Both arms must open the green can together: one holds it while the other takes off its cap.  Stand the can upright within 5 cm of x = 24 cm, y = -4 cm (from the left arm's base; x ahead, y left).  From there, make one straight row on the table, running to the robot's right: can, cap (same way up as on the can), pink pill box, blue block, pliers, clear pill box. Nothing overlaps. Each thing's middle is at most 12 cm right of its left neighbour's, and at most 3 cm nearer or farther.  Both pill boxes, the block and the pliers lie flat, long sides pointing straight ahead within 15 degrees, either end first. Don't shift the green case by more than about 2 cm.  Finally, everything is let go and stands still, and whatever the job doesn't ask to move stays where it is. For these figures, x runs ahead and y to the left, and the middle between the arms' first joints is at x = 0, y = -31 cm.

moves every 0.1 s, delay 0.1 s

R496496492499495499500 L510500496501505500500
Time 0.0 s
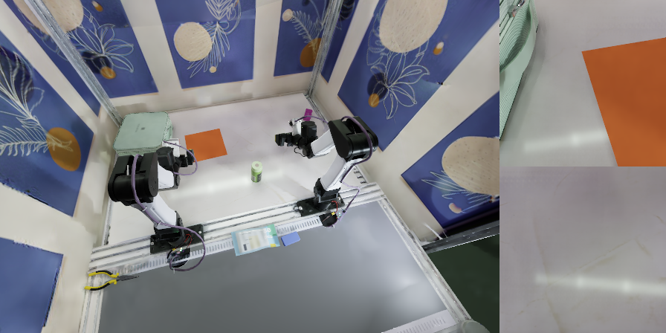C555 R546689430458545578590517539093 L418684398492538592600502508093

R492491484498490498500 L519501492502511500500
R486484472497483496500 L532500487503518499500
R481476465498477495500 L541492488507524500500
R478477459496473493500 L548486488510528500500
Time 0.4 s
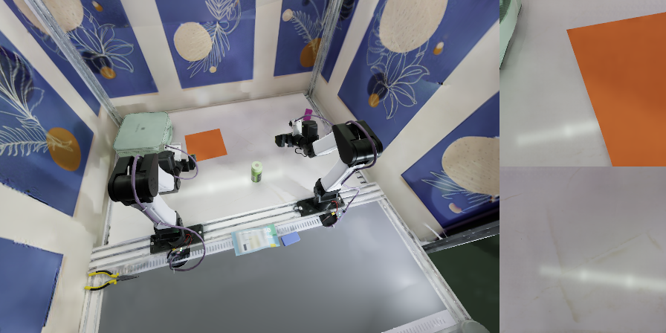C555 R544686426453548574588516545093 L422689394499542591600500501093

R476481456495471492500 L552481489512530500500
R475481456495470492500 L553479489513531499500
R474479455495470492500 L553479488513532499500
R474477454496469492500 L553480486513532498500
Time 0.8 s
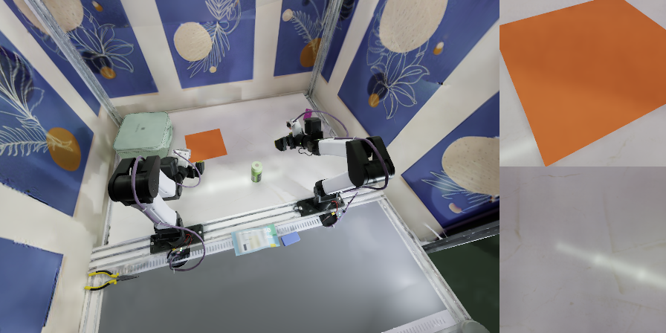C555 R540680415441554560576512564093 L435690388523539589597497476093

R475476453496469492500 L554483484512532498500
R476476452497469493495 L554487482511532498500
R477476450497470493495 L553490480509531497500
R478476449498470493500 L552492479508531497500
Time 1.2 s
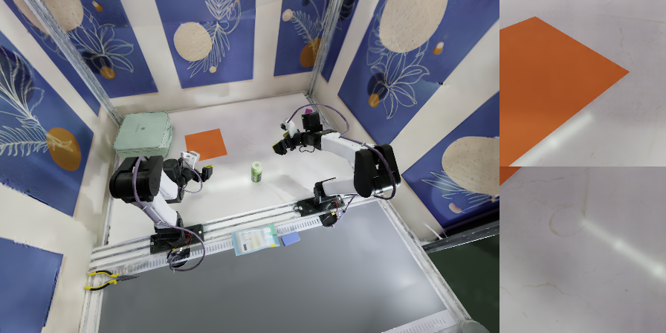C555 R534675405433561544560509579091 L447687384545532583588497453093

R479475449499470493500 L552491478508531497500
R480475449500471493500 L551492477508531496500
R481475449500471493500 L550492477508531496500
R483475449500472493500 L549491478508531495500
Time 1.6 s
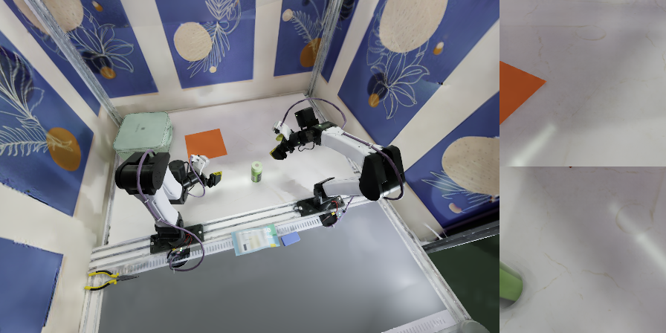C555 R526669390430568521534505594089 L463688377570528566569495428093

R485476453501473494500 L547489481509529495500
R491483464501480495500 L534487488509522496500
R494491472500485496500 L529488489508520496500
R496497478500488496500 L526489490507518496500
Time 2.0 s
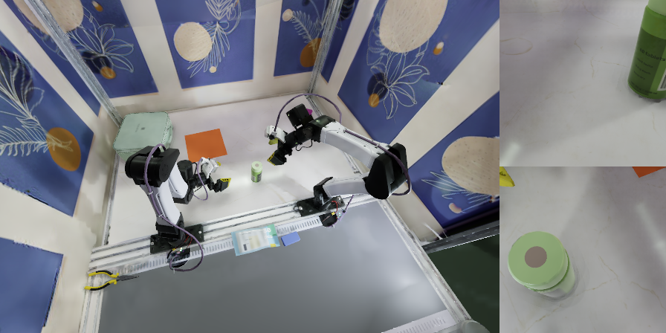C555 R521664379431572505510503599089 L475688371585523548550494414093

R494496481501489497500 L527492490506518496500
R494495485501491498500 L525494489505516497500
R495494490501494499500 L517493493505512497500
R496495494501496499500 L514493495505511497500
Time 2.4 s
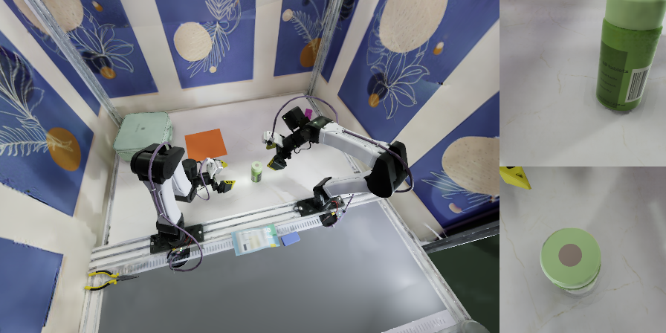C555 R519666373433574499501503600089 L482687369591520536538495408093

R496496496501497500500 L512494496504510498500
R496498497501497500500 L514495495504510498500
R495498497 L514496494504510498500
R495500497 L513497493503510498500
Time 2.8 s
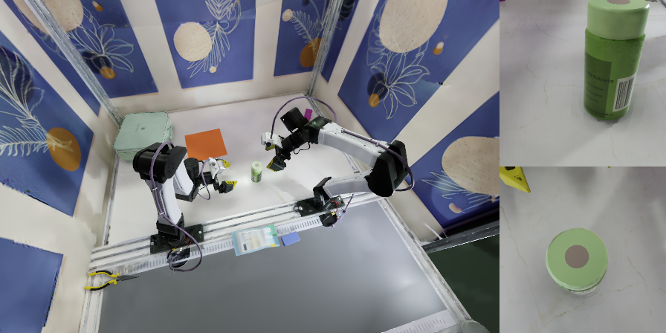C555 R519666372434575498500502600089 L485687368593518531532496405093

R494501498 L513497494503510498500
R495501499 L511495496503508498500
R496501498 L508496497503507498500
R497501498 L506496498503505499500
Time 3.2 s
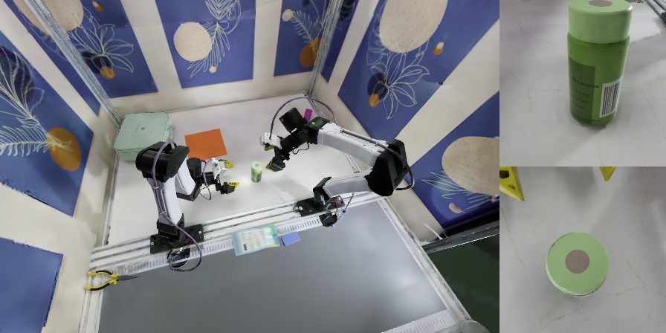C555 R518666372434575498498501600089 L487687367595517527528496404093

R497501497 L505497498503505499500
R498501497 L504496499503504499500
R498501497 L504496499503504499500
R498501497 L504496499503504499500
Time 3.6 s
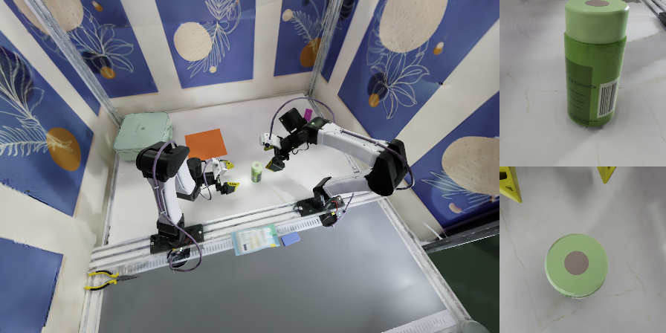C555 R518666372434575498498501600089 L487687366595517526527496404093

R498501497 L504496499503504499500
R498501497 L504496499503504499500
R498500497 L504497499502504499500
R498501497 L503498499501503499500
R499500498
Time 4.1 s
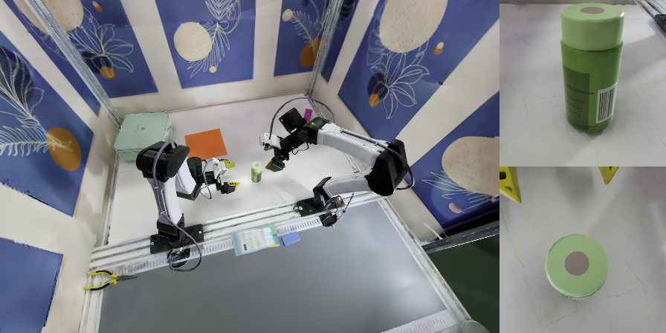C555 R517666372434575498498501600089 L488686366596516524524498403093

R499500498
R499500498
R499500498
R499500498
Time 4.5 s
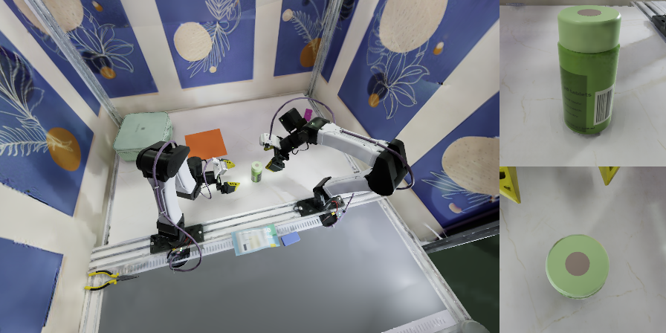C555 R517666372434575498498501600089 L488686366596516523524497403093

R499500498
R499500498
R499500498
R499500498
hold
R494507498499499500495 L511502503
R488513497500499500495 L522503505
R483520497500499500491 L533505510
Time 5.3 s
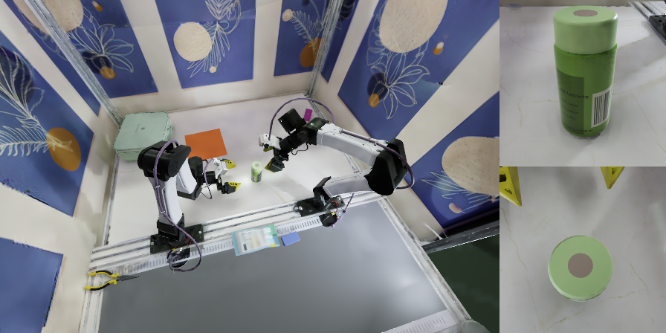C555 R517667372434575498498501600087 L489686366596515522522498403093

R482521500501501501493 L537504515499496500500
R485514505502503501500 L526503517499493500500
R486511508503503502494 L524502518498492500494
R487510509504503502495 L523502519498492500494
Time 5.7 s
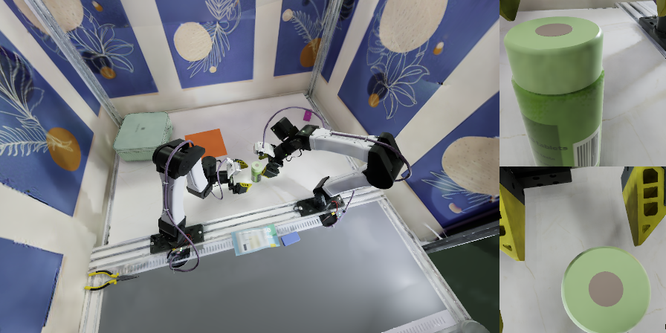C555 R512675368435576493495505600077 L503688366598515516516500401092

R490509508504502502500 L518502518498492500500
R492507507503502501500 L515503514497493501500
R492504507503502501500 L511504513496493501500
R494502507503502501500 L507503513496493501500
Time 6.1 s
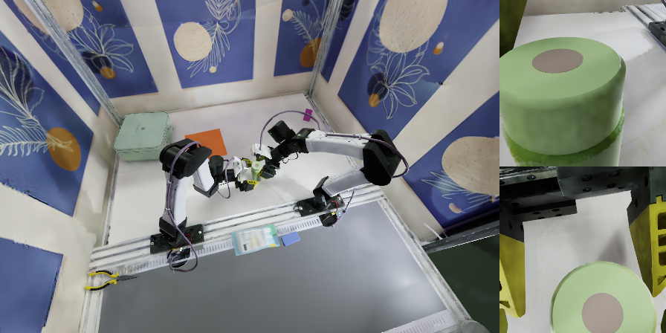C555 R509679369434575494495504600074 L510687369597514518518501402088

R497502506503502500500 L502506510495494501500
R499500506503502500500 L497507507495494502460
R499500505 L496507507495495502460
R500500504 L497507507495495502460
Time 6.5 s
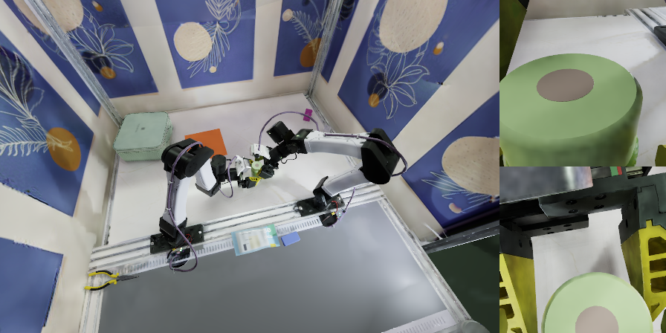C555 R508679369433574495496503600074 L512687370597514519519502402059

R500500504 L497507506495495502460
R500500504 L497507506495495502460
R500500504 L497506506495495502460
R500500504 L495512505493495503490
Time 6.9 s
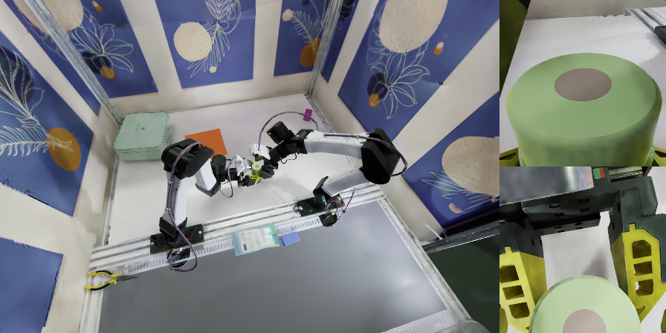C555 R508679369433574495496503600074 L512687370597514519519502402050

R500500504 L495517504491495505490
R500500504 L494521503489494506490
R500500503 L494521503489494506490
R500500502 L494524503488494506490
L493527501487495507490
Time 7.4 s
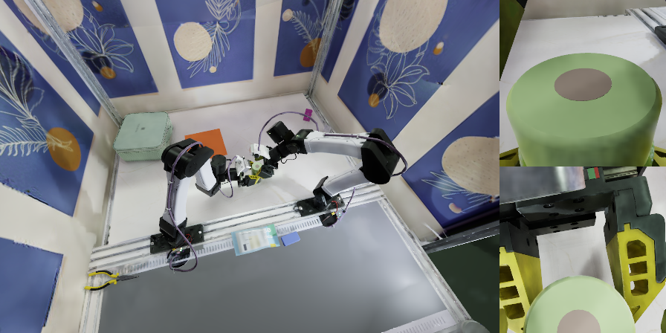C555 R508679370434575497497501600074 L512687370597514519519502402050

L493530501486495508490
L492533500485494509490
L491535500484494509490
L491534500484494509490
L492534500484494509490
L492534499484494509490
L491534499484494509490
L491534499484494509490
L492534499484494509490
L491534499484494509490
L491534499484494509490
L491534499484494509490
L491534499484494509490
R500500500500500500460 L491534499484494509490
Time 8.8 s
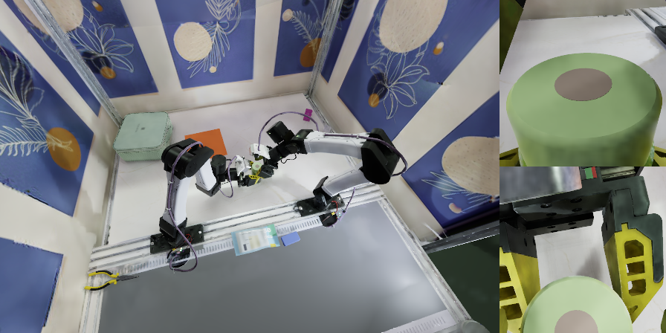C555 R508679370434575497497501600074 L512687370597514519519502402050

R500500500499500500460 L492534499485494509490
R500500500499500500460 L492534499485495509490
R501500502500500500460 L492534498485495509490
R500500502500500500460 L492534498485495509490
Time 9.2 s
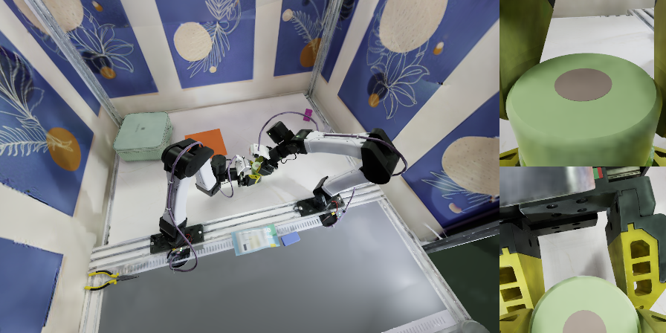C555 R508679370434575497497501600046 L512687371597514520520501402050

R500500501500500500460 L492534498485495509490
R502489501 L492534498485495509490
R503478502 L492534498485495509490
R505467502 L492534498485495509490
R505457501 L491534498485495509490
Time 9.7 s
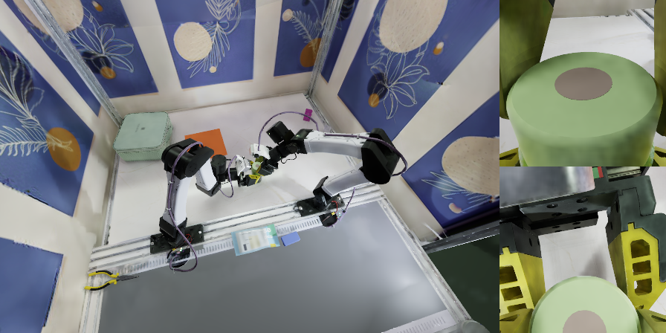C555 R509679370435576496497503600046 L512687370597513519519501402050

R503447503502500503490 L489534499485495509490
R502440503502500505490 L486537499485494510490
R504435502502499507490 L485543497484494512490
R507432501502499508490 L484546496483494513490
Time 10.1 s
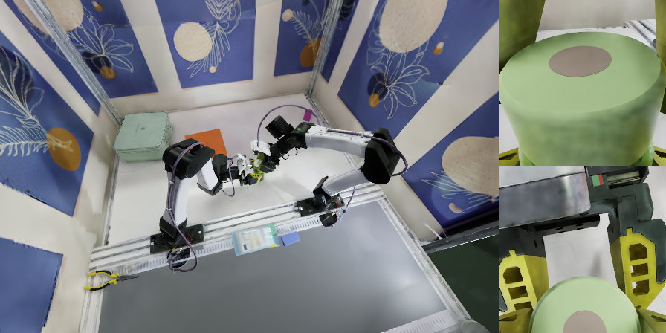C555 R510675370439579496497503600046 L514684371598510518518502402050

R514458497499499503490 L486534498487495510490
R517481493497498499490 L486534498487495510490
R517490492496498498490 L486534497487495510490
R515488494 L486534498487495510490
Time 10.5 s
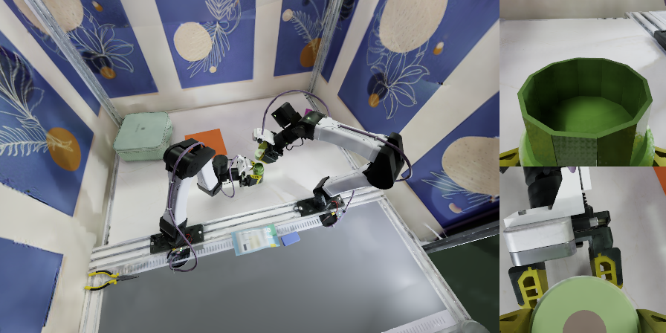C555 R511660372434575499499500600046 L514687370597513519519499402050

R511485495 L486534498487495510490
R507483496501498503490 L486534498487495510490
R505484496501497503490 L486534497487495510490
R503484497501498503490 L486534498487495510490
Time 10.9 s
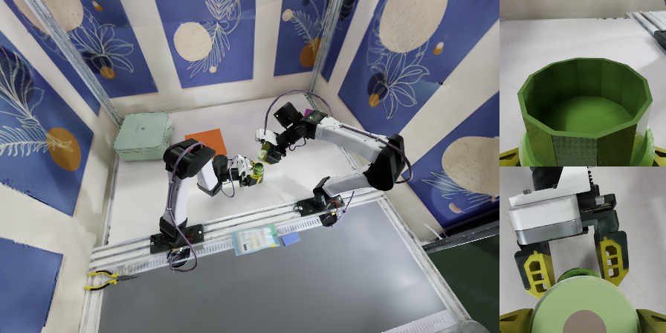C555 R514660371436577497499502600046 L514687370597513519519499402050

R503485497501498503490 L486534498487495510490
R503485498501498503490 L486534498487495510490
R503485498501498503490 L486534498487495510490
R502485498500498503490 L486534497487495510490
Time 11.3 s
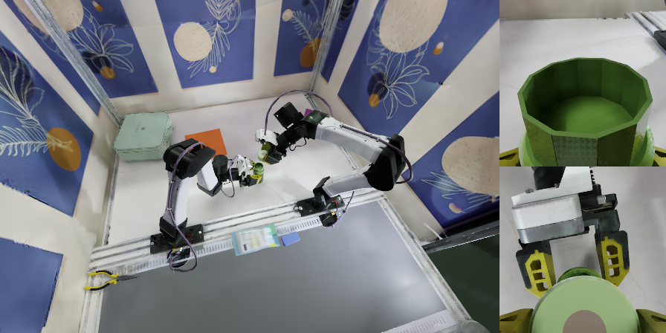C555 R514660371436577497498502600046 L514687370597513519519499402050

R502485498500498503490 L486534497487495510490
R502484498500499503490 L486534498487495510490
R502484498501499503490 L486534498487495510490
R502484499501499503490 L486534498487495510490
R502485499501499503490 L486534498487495510490
R502485499501499503490 L486534498487495510490
R502485499501499503490 L486534497487495510490
R502485499501499503490 L486534498487495510490
R502485499501499503490 L486534498487495510490
R502486498501499503490 L486534497487495510490
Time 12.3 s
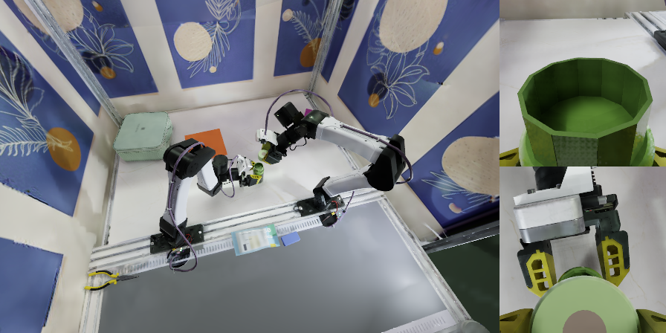C555 R514659371435576497498502600046 L514687370597513519519499402050

R502491498 L486534498487495510490
R501497498 L486534498487495510490
L486534498487495510490
L486534497487495510490
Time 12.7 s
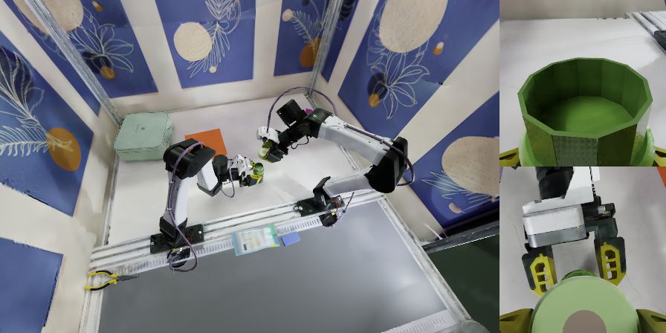C555 R515656371434575498497501600046 L514687370597513519519499402050

L486534498487495510490
R503499500 L492520499492496507490
R505498500 L498506500497496504490
R505497500 L500500501499496503490
R508495499 L498501502499496503490
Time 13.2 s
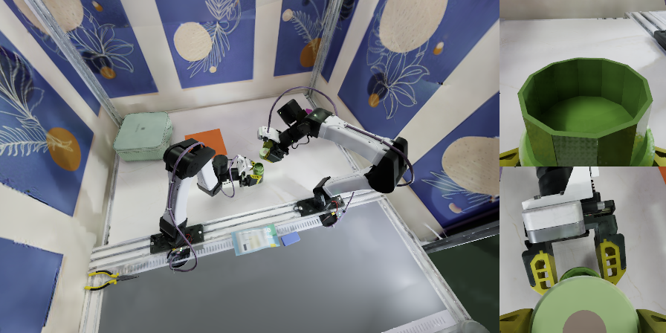C555 R515657371434575497498501600046 L514687370597513519519499402050

R510494499 L497502502498496503490
R513493499 L497487501498497503490
R513494498 L497472501498497503490
R509496497 L497472501499497502490
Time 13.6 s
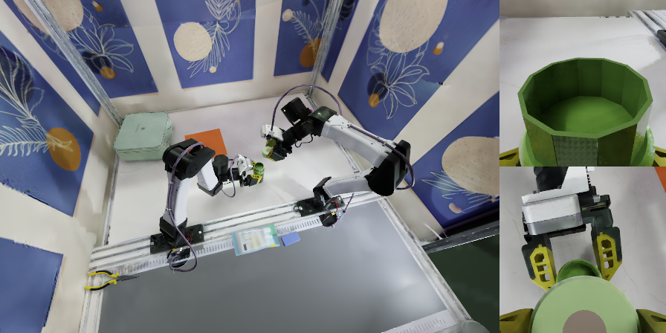C555 R518655372434575498498501600046 L514687371597514520520498402050

R508497496 L491463501501496500490
R508497496 L485463500501495501490
R508496497 L482462499501495501490
R499501496 L471466500502493500490
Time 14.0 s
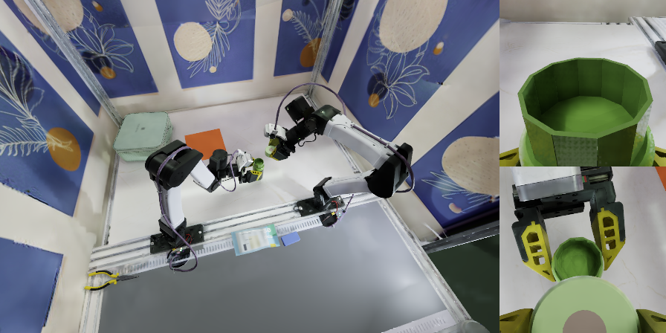C555 R521654372434575498498501600046 L513677370596516521522496403050

R490507495 L460478501501490500490
R484511495 L451488499500489501490
R486512498 L465489498501493500490
R479521503 L467486498503494499490
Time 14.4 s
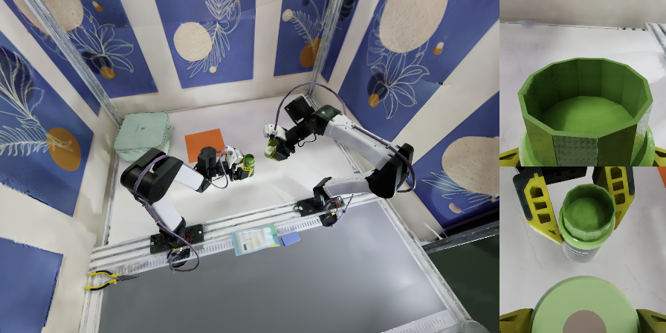C555 R519653370432574496495501600046 L501671371593518531532495405050

R471529505499502498490 L465487495504494499490
R462536506499502497490 L455489493504493499490
R468531508500504498490 L464487494505495499490
R467528511501505499490 L466488493505496499490
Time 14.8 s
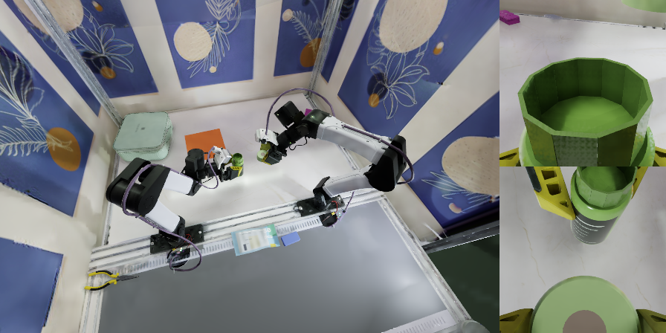C555 R512658368433574493492503600046 L489670371590518540541494409050

R464526511502505500490 L465491491504496500490
R458531510501504499490 L457493491504494500490
R466528509501505499490 L467492491505496500490
R465527509502505499490 L468495490504497500490
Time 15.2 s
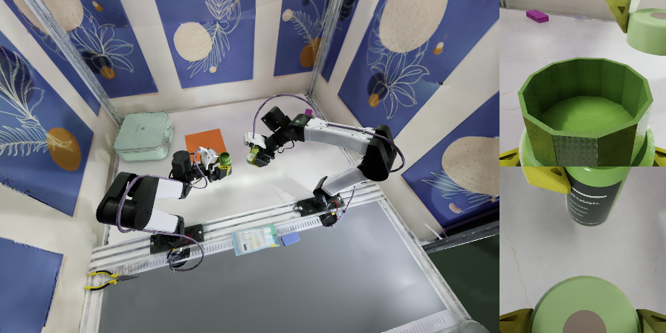C555 R501664369434574493493503600046 L477669371586517549550495414050

R462525508503505500490 L466497489503497500490
R457529507502504500490 L458497489503494500490
R463523508502504500490 L469496489504497501490
R461517510503505502490 L472497487504498501490
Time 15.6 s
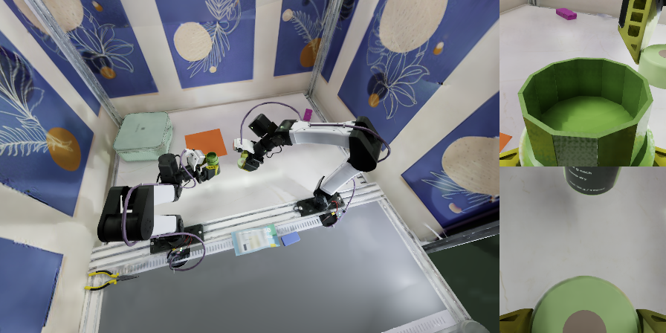C555 R492673369436576492493505600046 L463668371580517557559495419050

R456512510504505503490 L470500487503498501490
R449514508504504504490 L461501487502496500490
R458513507504504503490 L472500487502498500490
R459515507504504502490 L475500487503499500490
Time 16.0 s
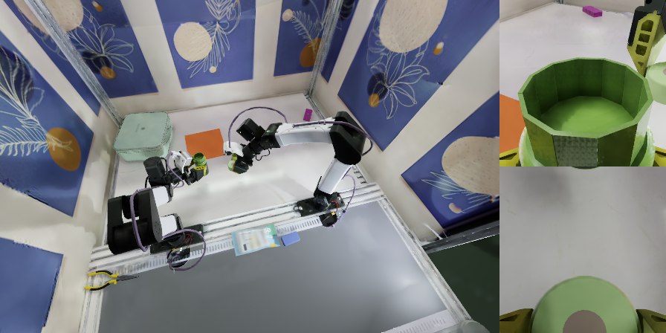C555 R481678370436576492494505600046 L450669370574517565566495425050

R457515507504504502490 L473498488504499501490
R450518505503504503490 L465498490505497501490
R460517504503504502490 L474495492505499501490
R461519503503504502490 L481499492504501500490
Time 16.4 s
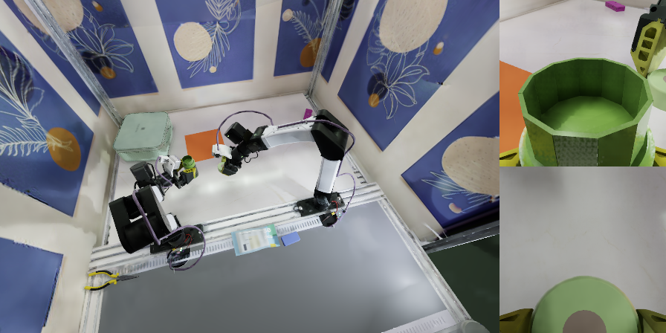C555 R470682370435576493494504600046 L439671368568517571572495431050

R458519503503504502490 L483502491504502500490
R452522502503504502490 L478504492504500500490
R461520501502504501490 L484500493504500500490
R467524500502504501490 L493506492505502499490
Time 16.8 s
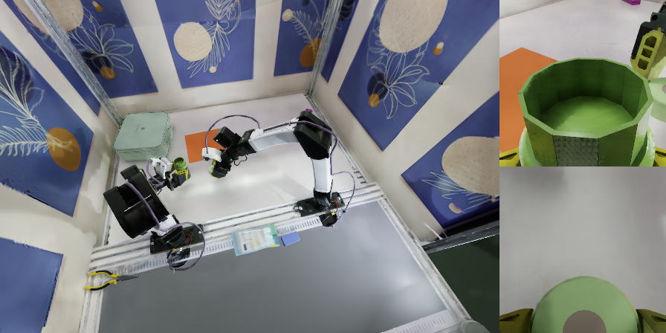C555 R459687370435576493494503600046 L430675368565519574575495434050

R472525501503504501490 L499511492505503499490
R472527501503504502490 L498514494505502498490
R476525500503503501490 L499507496506502499490
R482522501502503501490 L501504497507502500490
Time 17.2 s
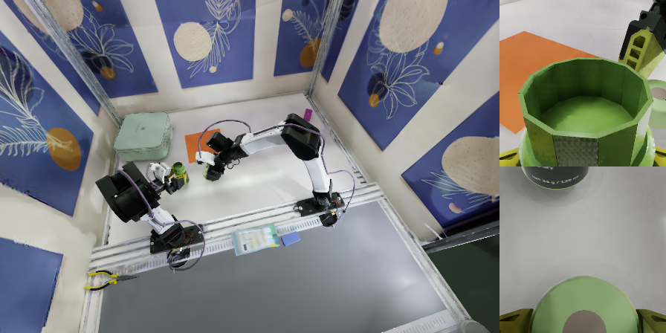C555 R452693370435576494494503600046 L428681367565520573575494435050

R486518502503503502490 L502503497507502500490
R489518502503503502490 L503503496507502499490
R490519501503503501490 L503502495506502499490
R492521500502503500490 L503501496506501499490
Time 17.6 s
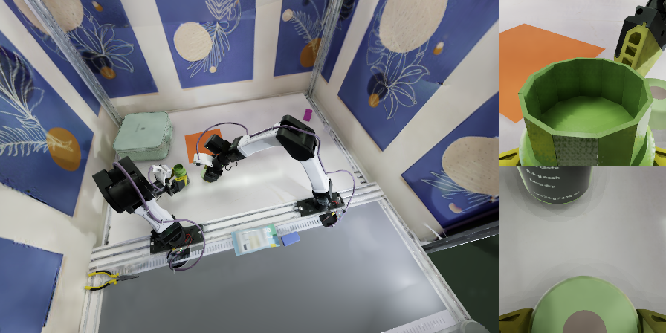C555 R449695370434575494494503600046 L428686367565520573575495434050

R494521500502503500490 L503498496506501498490
R494521500502503500490 L504498496506501498490
R495522499502503500490 L503501496503501497490
R496524499502503500490 L503502495502500496490
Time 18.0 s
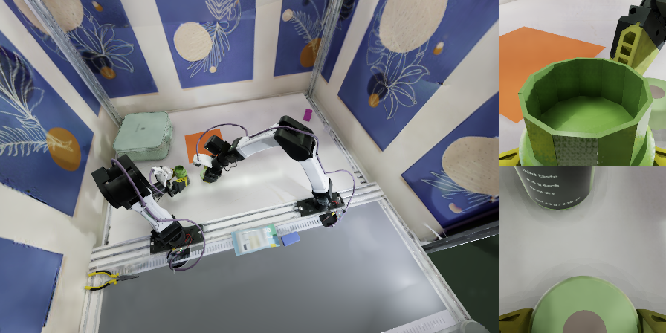C555 R448696370434575494494502600046 L428687367566518573574500433050

R497523498502503499490 L503502495500500497490
R499522498501503498490 L503501495
R500522498501503498490 L502501495498499497490
R500522497501503498490 L502501495498499497490
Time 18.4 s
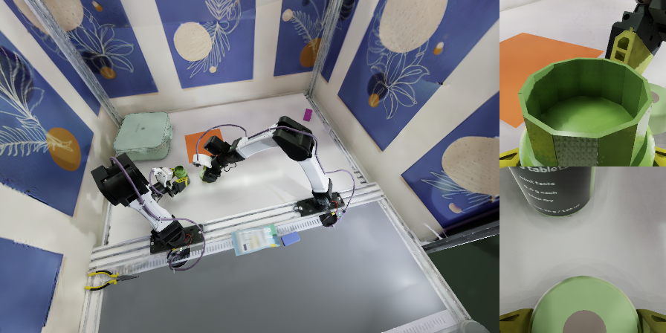C555 R448697371433574495495502600046 L428687367567515573574501433050

R500522497501503498490 L502501495498499497490
R501522497501503498490 L502501495498499497490
R501522497501503497490 L502501495498499497490
R501523497501502497490 L502501495498499497490
R502523497501502497490 L502501495498499497490
R501522497501502497490 L502501495498499498490
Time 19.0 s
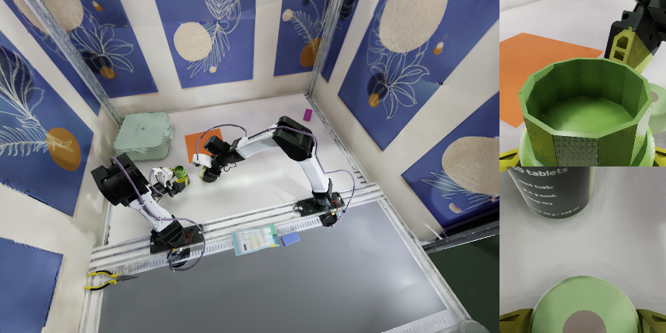C555 R447697371432573495495502600046 L428687367567515573574501433050

R501522497501502497490 L502501496
R501522497501502497490 L503501497
R501522497501502497490 L503501497
R501522497501502497490 L503501497
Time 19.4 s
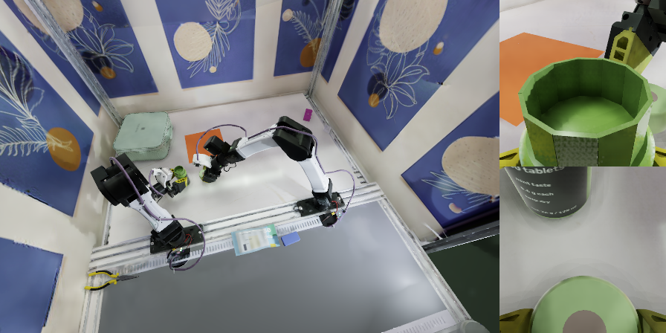C555 R447697371432574495495502600046 L428687367566515573574500433050

R502519497501502498490 L503501497
R502512498 L503501497
R501505500 L503501497
R501504501 L503501497
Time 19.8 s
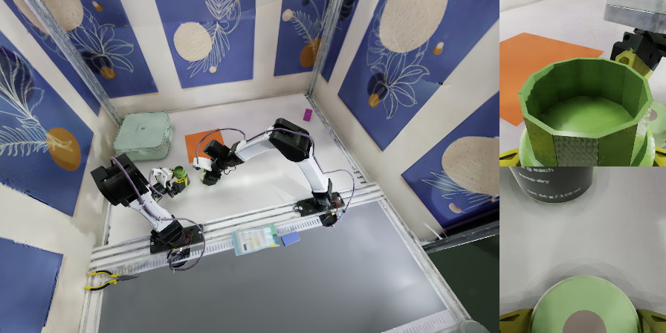C555 R447701370434575496496501600046 L428687367566515573574500433050

R502504500 L503501497
R502504500 L502501497
R502504500 L501501498
R502504500 L501501499
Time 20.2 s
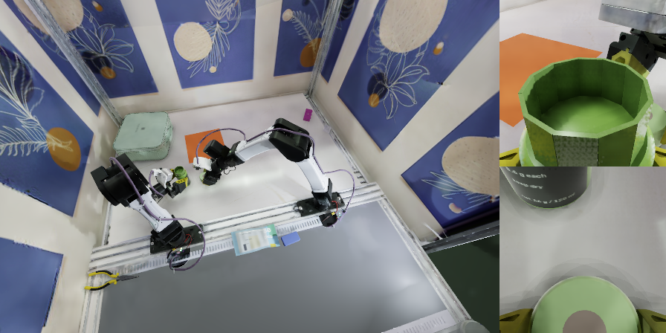C555 R447701370433575497496501600046 L428687366566514573574500433050

R502504500
R502504500
R502504500
R502504500 L501500499
R502504499 L501499499
R502503499 L500499499499500499540
R502503499 L500499500499500499540
